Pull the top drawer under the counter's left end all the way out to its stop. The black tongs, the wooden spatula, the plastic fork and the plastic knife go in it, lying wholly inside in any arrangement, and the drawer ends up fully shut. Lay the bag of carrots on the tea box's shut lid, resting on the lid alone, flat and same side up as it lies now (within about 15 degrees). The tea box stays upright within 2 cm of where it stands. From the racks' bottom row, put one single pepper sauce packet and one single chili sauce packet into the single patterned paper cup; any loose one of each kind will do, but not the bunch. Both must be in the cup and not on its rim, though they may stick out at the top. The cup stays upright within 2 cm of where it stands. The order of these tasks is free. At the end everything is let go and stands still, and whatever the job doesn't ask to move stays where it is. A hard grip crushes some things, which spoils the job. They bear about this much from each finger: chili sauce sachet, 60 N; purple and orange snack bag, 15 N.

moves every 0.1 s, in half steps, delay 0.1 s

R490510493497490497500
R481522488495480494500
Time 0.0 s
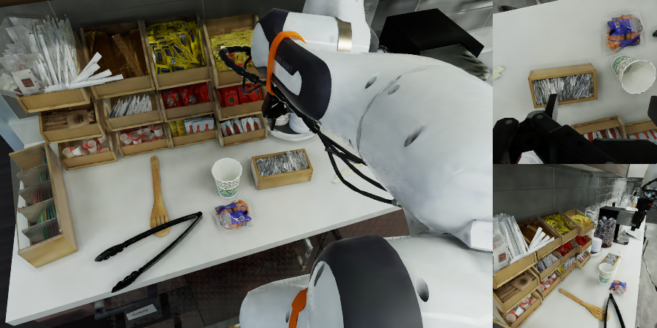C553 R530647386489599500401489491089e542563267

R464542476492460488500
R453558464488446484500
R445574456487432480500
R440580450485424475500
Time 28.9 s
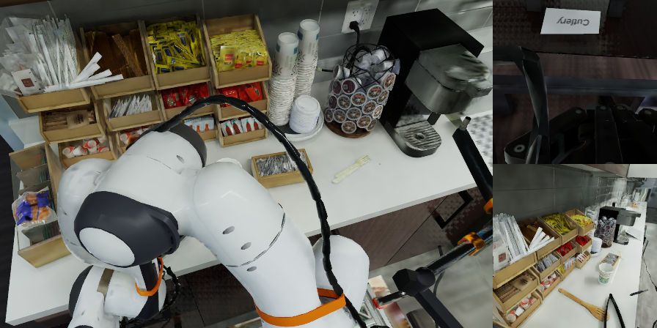C553 R414756319484589543406500465000e472596315

R531504395464502487500
R537502381464504487500
R543502373464504487500
R544500371464504487500
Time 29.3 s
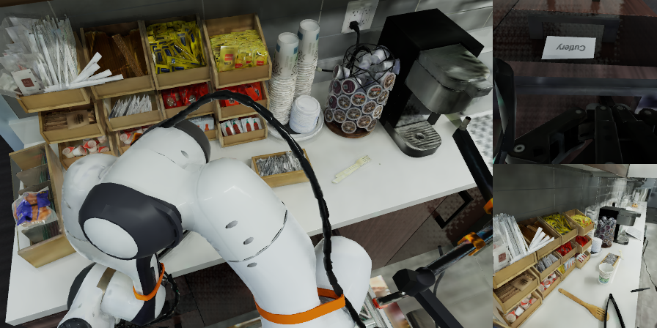C553 R416756311489594533405500468000e473596316

R544498374464504487500
R541496391468502489500
R536496406472502491500
R531496425476500492500
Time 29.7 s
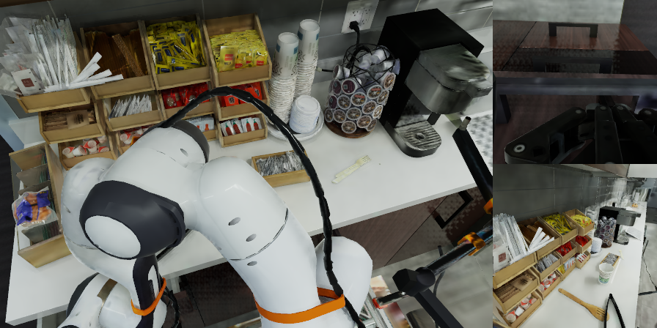C553 R419756299493597522405500469000e473596316

R528496436479500495500
R523496451482500495500
R520498462485502495500
R518498470487502495500
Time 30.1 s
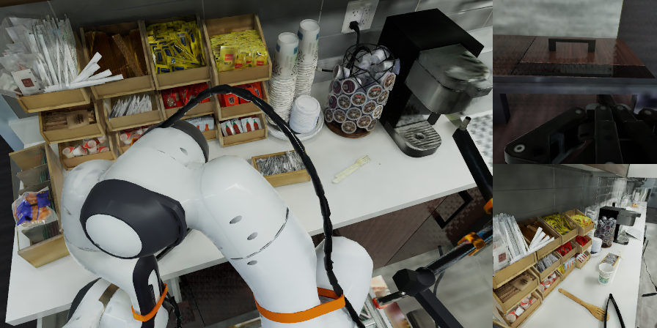C553 R421756292495598517405500469000e474596316

R517498474489502497500
R517498474489500497500
R517498474489500497500
R515498475490500495500
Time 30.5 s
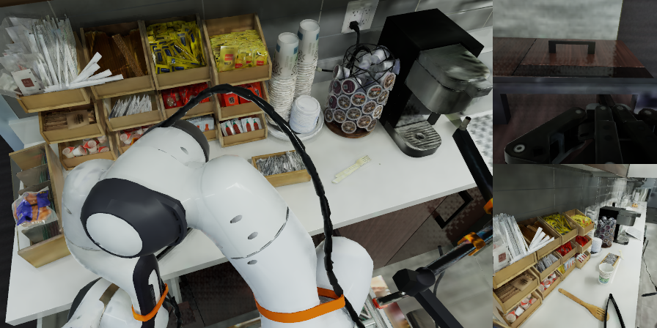C553 R422756291495599516405500469000e474596316

R513498479493500496500
R509500486
R508500488
R508502488
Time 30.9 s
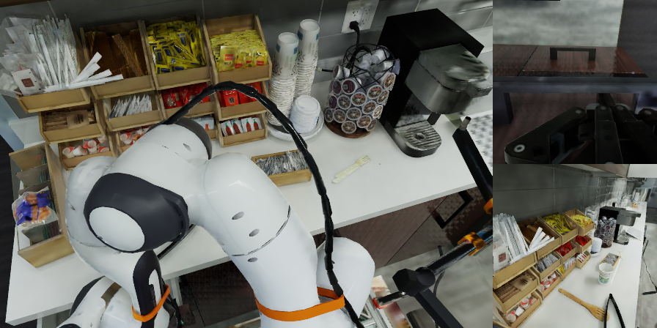C553 R423756290496599512405500470000e474595318

R508502488
R508502488
R508502488
R508502488
R508502488
R508502488
R508502488
R504482493
R503462500500500500500
R504424499
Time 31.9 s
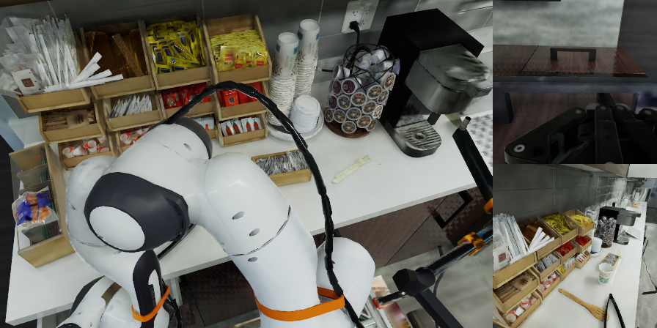C553 R423755290497599512405500470000e475595318

R503390497499500501500
R508360509501492501540
R513344534506486503540
R525340589511468506540
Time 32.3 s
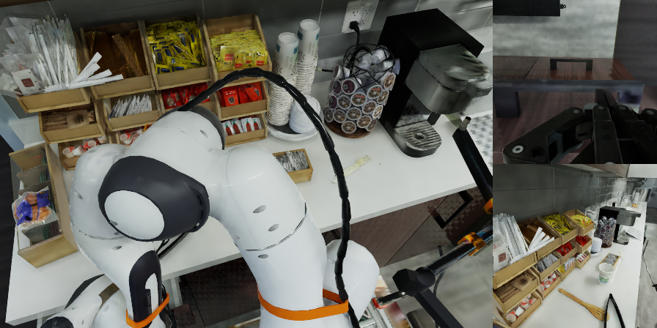C553 R423743284498600505405500468008e483587318

R539340627515454508540
R553344653519442509534
R562348664521434511525
R568364664524426511515e651410261
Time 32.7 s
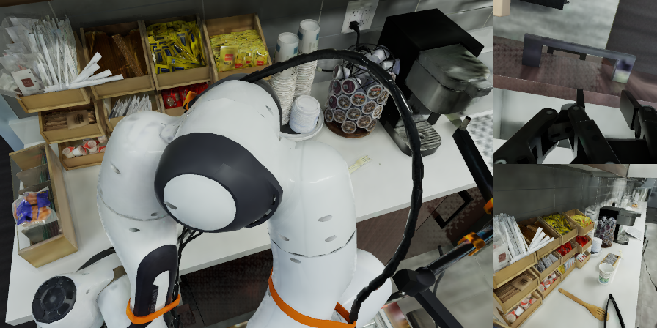C553 R425725292495600502412497452041e499573314

R572374665525416512506e639432264
R572388671525404515500e623452301
R570394678523392519500e619464343
R569402682519382523500e612472388
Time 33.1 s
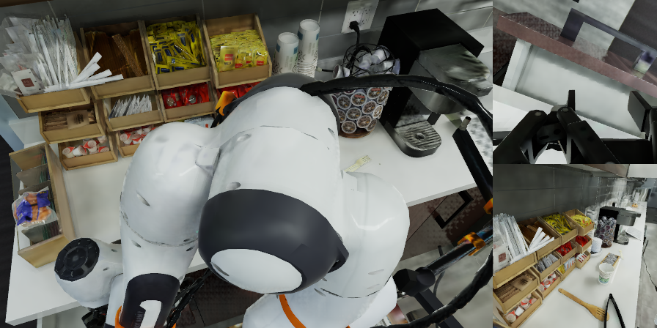C553 R434716306494600503427497432056e512564297

R567408681515374525500e603478429
R569418676512366524500e595484461
R570426672508360523500e585486486
R572436668505356523500e575490504
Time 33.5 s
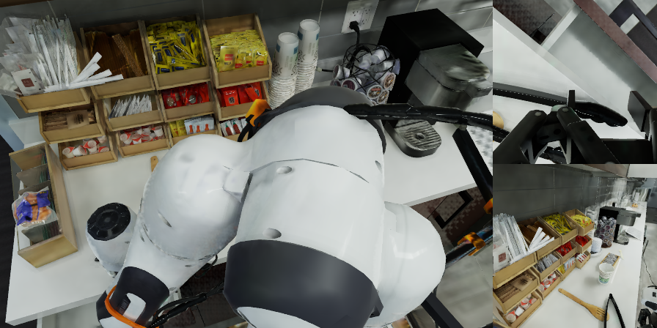C553 R441711321490599504451498413056e519562289

R575442663502352523500e564492519
R576448658501350521500e556494530
R577452656499348520500e544496538
R576464658498352521500e528500553
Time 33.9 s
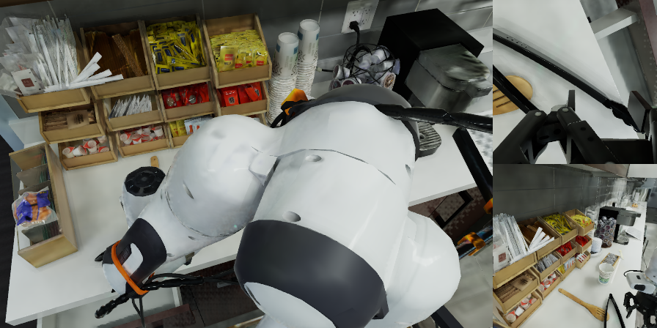C553 R449708336486599500488498401056e523561290

R573476664496358523500e510506570
R573498667493374525500e485512590
R573522670493392525500e464522610
R568544661493414525500e445530620
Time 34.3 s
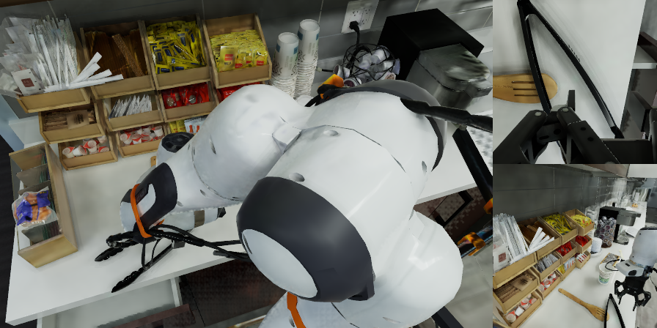C553 R460707350482598491533498406056e526561295

R558560651494434522500e433536625
R534550616495456515500e440534603
R510534581496474507500
R487510548497484503500
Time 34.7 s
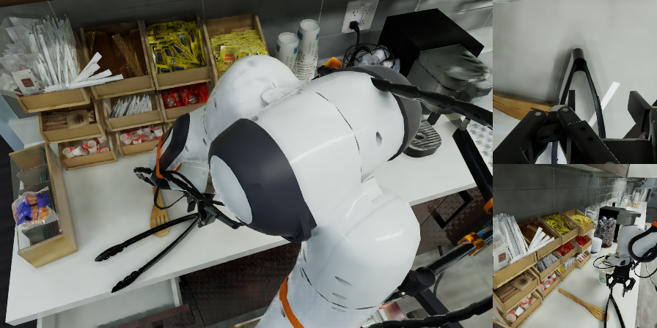C553 R471714366477596483559500419056e521564307

R472492529498490504500
R472482523498494504500
R477478522498496504500
R481482521
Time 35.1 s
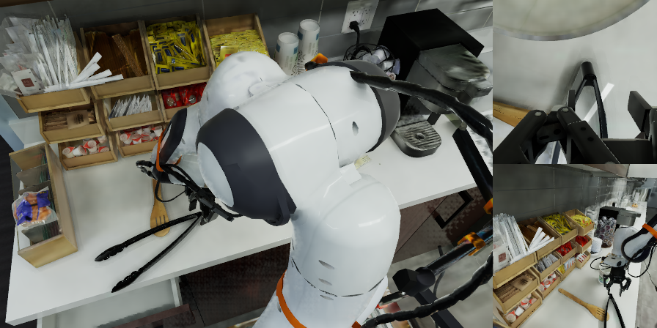C553 R470716368477596481562499422056e518566311

R491490514
R500498508
R506502503
R508504500
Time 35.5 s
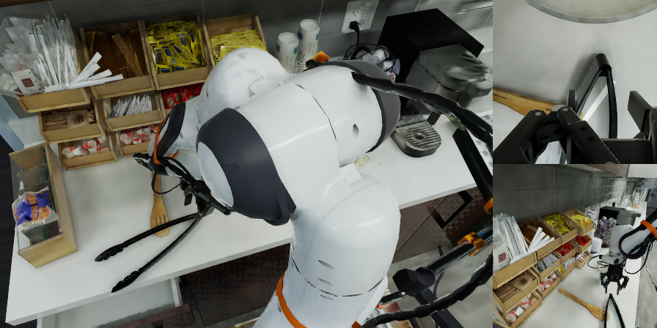C553 R468714370476595481563500422056e518566311

R506504497
R503504497
hold
hold
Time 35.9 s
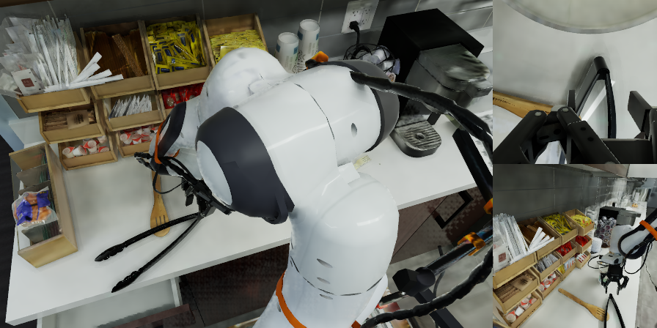C553 R468714370476595480563500422056e518566312

hold
hold
hold
hold
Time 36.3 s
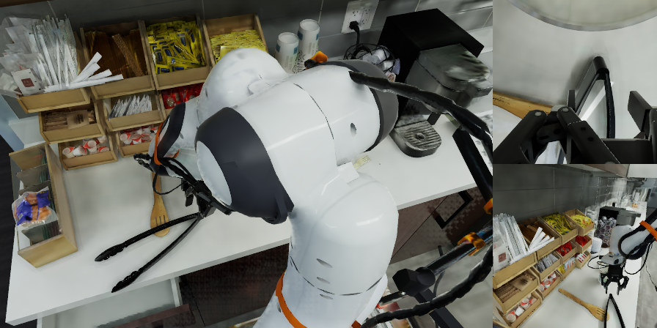C553 R468714370477595480563499423056e518566312

hold
R496514498501504499500
R492528497501506499500
R492538497501506499500
R490544498501506501500
R490540498501506501500
R490536501
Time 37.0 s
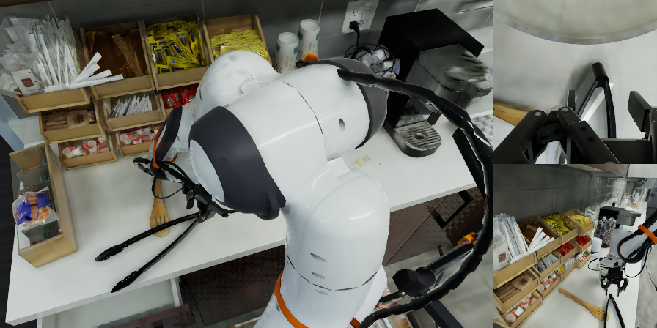C553 R469718370478596480562498422056e516567314

R490524504
R487514507
R487506507
R486504505
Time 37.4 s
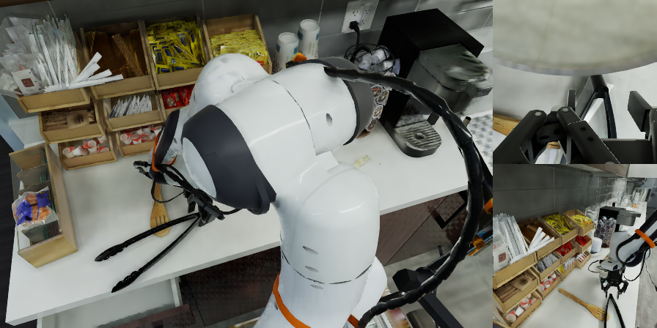C553 R469722369479596480562498421056e513568316

R487502504
R487504504
R490504504
R494504503
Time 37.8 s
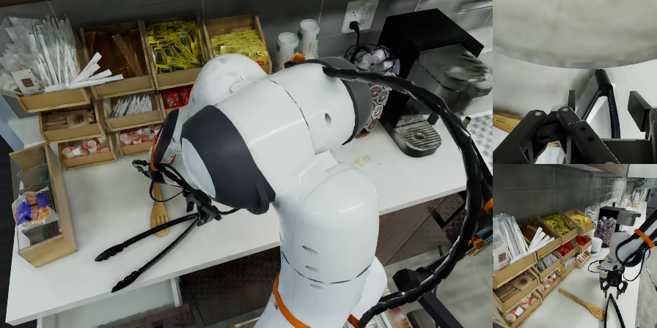C553 R468722370477596481561499421056e513569316

hold
hold
hold
hold
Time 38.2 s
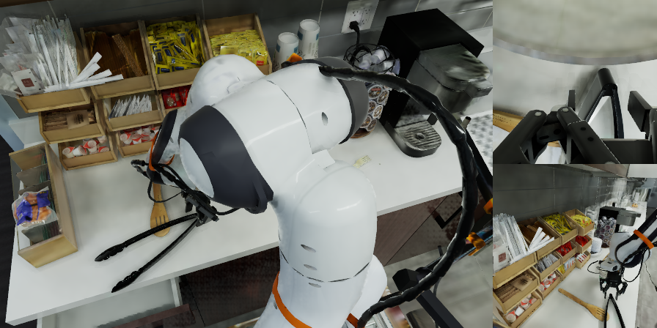C553 R467722370477595482561500421056e513569317

hold
hold
hold
hold
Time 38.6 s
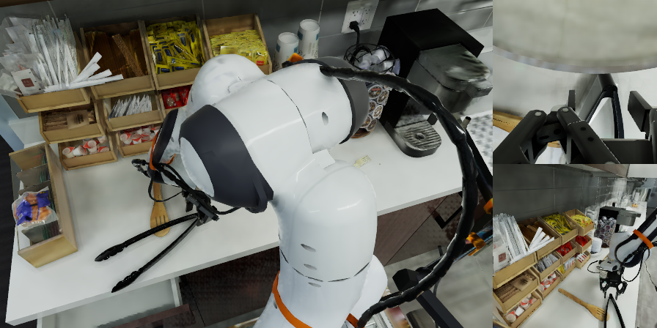C553 R467722370476595482561500421056e513569317

hold
R501498499500500500460
R501498499500500500460
R501498499500500500460
